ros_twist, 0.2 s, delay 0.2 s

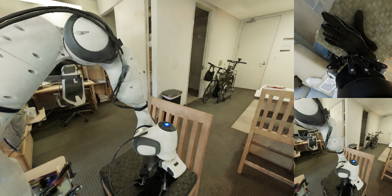R 464 -152 56, -3 3 -100, 75 67 0, 9. Camera 162 -405 658, 61 71 -34, 75 -66 -3

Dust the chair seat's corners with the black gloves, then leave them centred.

twist: {linear: {x: 0.110, y: 0.055, z: -0.001}, angular: {x: 0.03, y: 0.00, z: -0.45}}
gripper: {position: 0.000}
